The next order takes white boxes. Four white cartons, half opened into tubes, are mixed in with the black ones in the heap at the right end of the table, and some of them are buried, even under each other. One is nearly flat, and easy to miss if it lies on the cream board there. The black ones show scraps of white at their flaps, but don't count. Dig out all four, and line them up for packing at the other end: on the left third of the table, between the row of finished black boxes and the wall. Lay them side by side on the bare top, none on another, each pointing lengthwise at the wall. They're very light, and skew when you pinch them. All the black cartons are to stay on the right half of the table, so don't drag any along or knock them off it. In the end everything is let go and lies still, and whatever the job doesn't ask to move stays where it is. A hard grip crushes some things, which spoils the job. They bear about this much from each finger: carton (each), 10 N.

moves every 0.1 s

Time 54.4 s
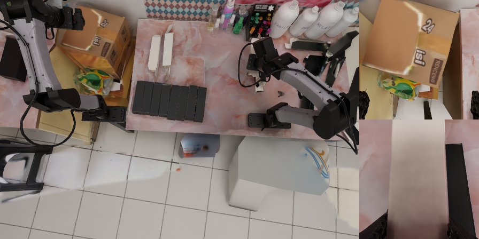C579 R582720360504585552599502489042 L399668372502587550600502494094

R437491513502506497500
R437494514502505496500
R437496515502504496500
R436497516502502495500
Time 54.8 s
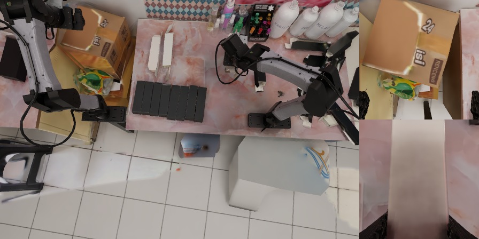C579 R555719365501585553600503492042 L399668372502587550600502494094

R436499518501501495500
R435500519501501494500
R436503520501500493500
R437506520501499493500
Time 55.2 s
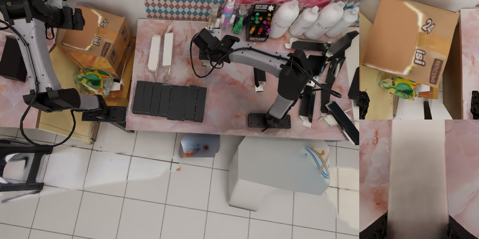C579 R528718372496584555600506497042 L399668372502587550600502494094

R440509520500498492500
R442510520500498491500
R449526518500498490500
R457543514500498489500
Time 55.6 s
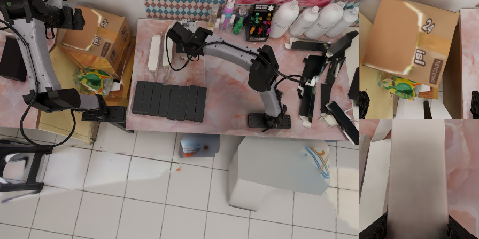C579 R505718380491582556600509502042 L399668372502587550600502494094

R482562506499499488500
R500570502498500488500
R506559500500501490500
R500548503502502494500
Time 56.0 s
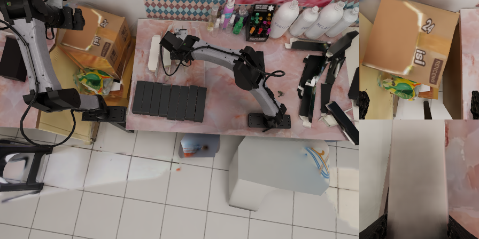C579 R499734380495584553600503504042 L399668372502587550600502494094

R496538503502502495500
R497533501502502494500
R500525501502502494500
R501515502502502495500
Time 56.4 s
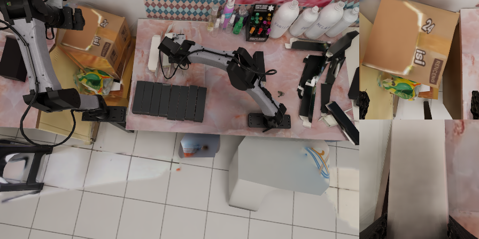C579 R497743380496585553600502505042 L399668372502587550600502494094

R502508504503502496522
R503506505503502496522
R505508504503502495512
R505509503502502495500
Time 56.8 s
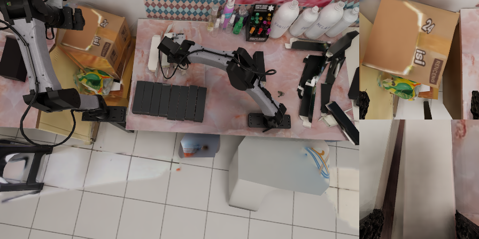C579 R496742381495584554600503505063 L399668372502587550600502494094

R505509502502502495500
R505509500501502496500
R505506498500501497500
R504502498
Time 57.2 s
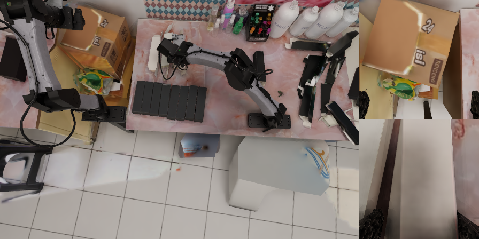C579 R497744382499583556600500503063 L399668372502587550600502494094

R503500498
R503501498
R503500499
hold
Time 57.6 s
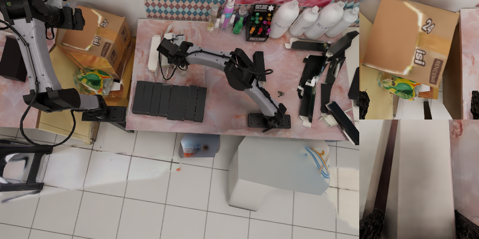C579 R497744381499583555600499503063 L399668372502587550600502494094

hold
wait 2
R501489499
R501479499
R500460500
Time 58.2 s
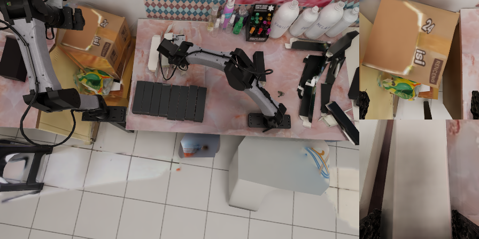C579 R498744381501584554600496503063 L399668372502587550600502494094

R497441502
R510431501501504503500
R527430497501508502500
R556445492500517501500
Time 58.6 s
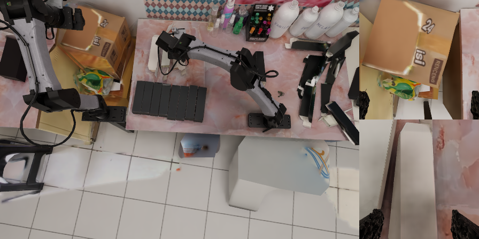C579 R500730380502584554600497500063 L399668372502587550600502494094

R574457491500525502500
R588472491500530501513
R591481495500533502513
R591484496501534503507
